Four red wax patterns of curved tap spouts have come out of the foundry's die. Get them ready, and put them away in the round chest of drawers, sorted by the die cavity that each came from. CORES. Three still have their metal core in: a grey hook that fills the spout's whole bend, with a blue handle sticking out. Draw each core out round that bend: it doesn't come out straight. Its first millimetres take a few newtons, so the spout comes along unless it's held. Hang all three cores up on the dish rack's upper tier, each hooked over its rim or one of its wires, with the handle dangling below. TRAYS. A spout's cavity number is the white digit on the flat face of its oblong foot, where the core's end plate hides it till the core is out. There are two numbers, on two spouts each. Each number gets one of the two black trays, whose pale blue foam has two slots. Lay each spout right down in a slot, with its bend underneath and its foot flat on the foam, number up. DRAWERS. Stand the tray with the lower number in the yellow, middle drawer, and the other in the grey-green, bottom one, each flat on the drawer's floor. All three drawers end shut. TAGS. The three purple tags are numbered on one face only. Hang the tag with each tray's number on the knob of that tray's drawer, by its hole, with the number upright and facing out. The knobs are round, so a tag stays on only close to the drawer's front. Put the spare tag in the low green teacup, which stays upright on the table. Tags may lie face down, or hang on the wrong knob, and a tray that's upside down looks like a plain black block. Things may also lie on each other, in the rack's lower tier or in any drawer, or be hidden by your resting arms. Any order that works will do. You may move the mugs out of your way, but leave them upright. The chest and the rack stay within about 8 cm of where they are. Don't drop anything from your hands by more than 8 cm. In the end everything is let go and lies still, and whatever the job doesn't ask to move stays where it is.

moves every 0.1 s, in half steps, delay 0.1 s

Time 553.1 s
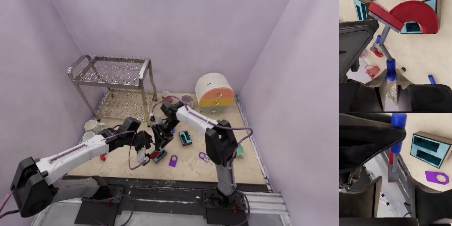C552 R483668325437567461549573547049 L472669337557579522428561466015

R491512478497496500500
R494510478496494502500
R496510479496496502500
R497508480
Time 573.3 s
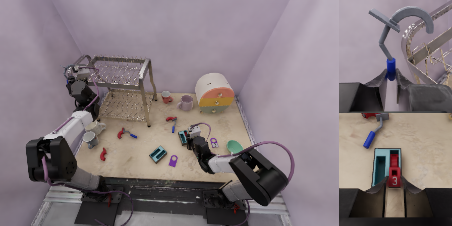C552 R529689350476539589596498527022 L370608386423483562552540576015

R502504497
R502504497
R502504497
R502504497
R502504497
R502504497
R501504498
R501504498
R501504498497500500514 L501502496
R501504498497500500512 L503506490
R501486498497500500510 L504510485500498500490
R496460502 L504512481
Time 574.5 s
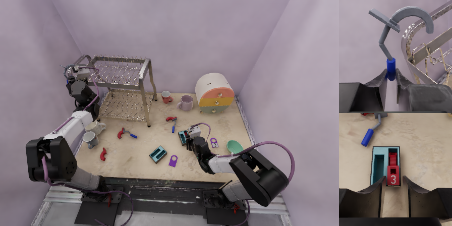C552 R530690350477540589597497526033 L370608386423483562552540576015

R493444502497498500500 L505516476500496500490
R488426513498498503500 L506512472
R481432526490500503500 L504510471504494501490
R479450532480500500500 L503508470507494500490
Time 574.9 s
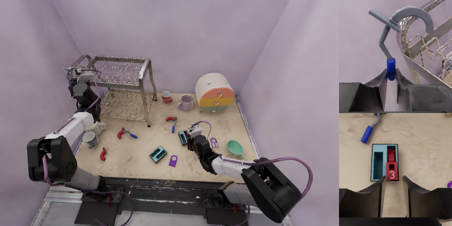C552 R531685348479545587596495526033 L371613386424485563552543574015

R481480528465500496500 L501510468507494500490
R480498523455500496500 L500514470508494499490
R481512518449502494500 L499518472510494500490
R479516512448502496500 L498518473510494500490
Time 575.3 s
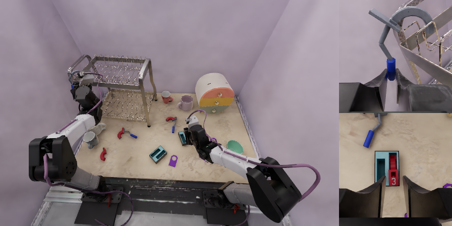C552 R529682352482559579596495526033 L371617385424486563552544573015

R480512507448502496500 L498520476510494500490
R481508506447502498500 L497524478508494499490
R481506506447502498540 L497530480507494500490
R482506504447502498540 L499536482506494499490
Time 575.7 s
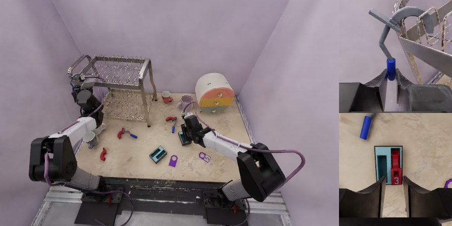C552 R527685353487579560596496527038 L371620383424484563552542574015

R483510500448504496540 L498536486507494498490
R485510496448504496517 L498534489508494496490
R488506499463504500512 L504526495516494492490
R491500498478504503500 L506522499524494488490
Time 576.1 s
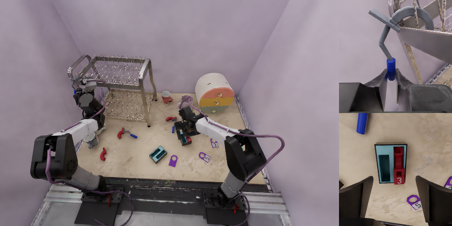C552 R526687354492592538596497527086 L371624383423484562552542575015

R493494500491504506500 L512522504533494480490
R488488509500504507500 L515526506538496473490
R486486519504504508500 L512522501530496477490
R482486524506502509500 L510516503531496478490
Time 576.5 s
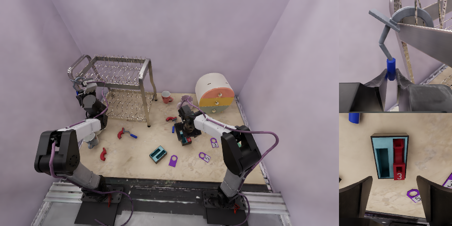C552 R527689351494595529596498526087 L373627385421482559553529580015

R485486524506502509500 L510512503530496480490
R488492519505502506500 L510510503531496478490
R494498511 L510506503533496480490
R497502508 L509508504531496478490
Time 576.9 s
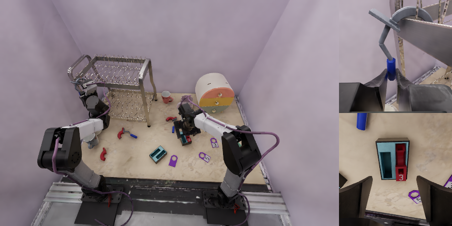C552 R525687353491595531597500525087 L375629387420482557555516582015

R497502508 L509508504531496478490
R497500508 L506506502526496482490
R498498506 L502504497520496487490
R499498504 L499502494514494491490
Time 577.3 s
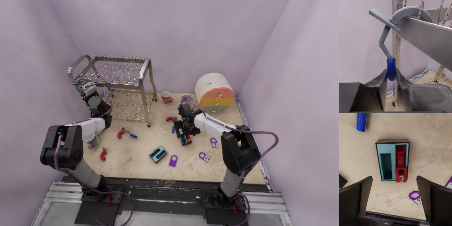C552 R525687353491595531597501525087 L376631388419482556556502583015

L499500494510494493490
L499500494508496493490
L499500494506496495490
L499498494505496496490
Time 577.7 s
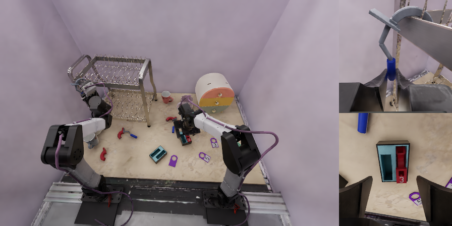C552 R525687354491594532597501525087 L376631388418482554555498583015

L499498494
L500498497
hold
hold
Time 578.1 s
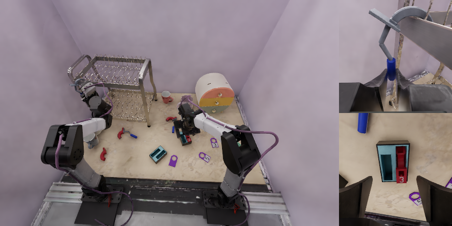C552 R525687354491594532597501525087 L376631387417482553554496584015

hold
hold
hold
R500512500500496500500 L500500500499502502527
R499524502501494498500 L502500501499502502527
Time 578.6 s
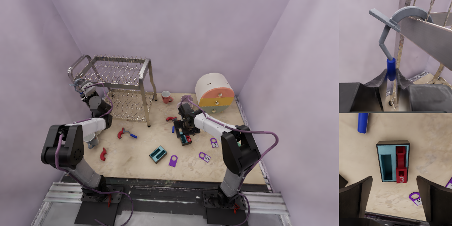C552 R525687354491594532597501525087 L376631387417482552554496584015

R499534504501494498500 L500500500499500502523
R502546501501492496500
R504552498498494496500 L516506492
R504550495498496496500 L532510481
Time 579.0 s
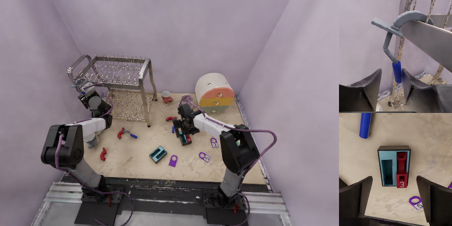C552 R524689356490593534596501527087 L376630387417482552554495584040

R503544500 L545518474496502499500
R501540498 L546530465492500497500
R503542500 L540546463487498488500
R504544498495498496500 L538552463484498481500
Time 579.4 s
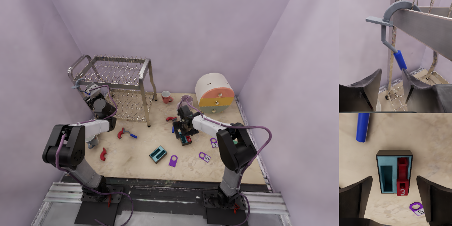C552 R524693357490593535596501527087 L384633387419483555557496582040

R505536496494498498500 L536566465480500473500
R504526495494500498500 L536586465474502468500
R504516495 L528590469473502472500
R504512495 L530602467469500472500
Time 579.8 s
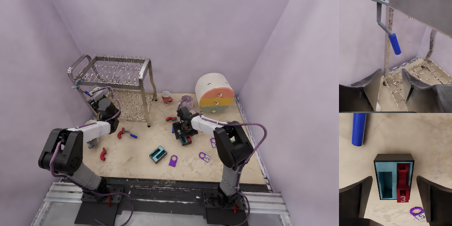C552 R524697357490594534596500527087 L390639384419494559559492580040

R504510495 L534610465466500469500
R504510495 L531598466469500472500
R504510495 L533588462471500468500
R504510495 L538578463474500465500
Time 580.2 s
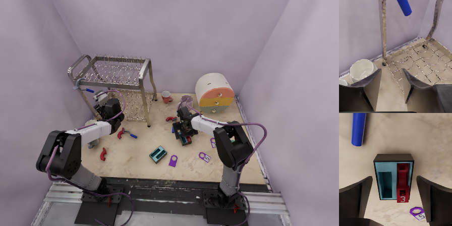C552 R524697357490594534596500527087 L396653382422514561561495579040

R504510495 L532558467479500472500
R502508497 L538560463476500469500
R501506496 L540566457471498466500
R501506496 L548568453467496460500
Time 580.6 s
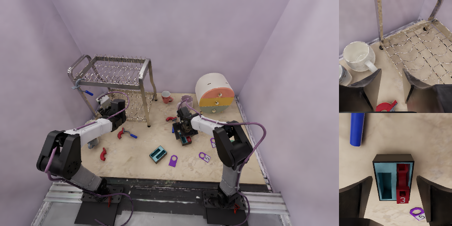C552 R524697357491594533596500527087 L402662380426531560561493579040

R501504496 L553572450464496458500
R501504496 L554578441460494457500
R501504496 L552578434457494458500
R501502496 L553570432457494458500
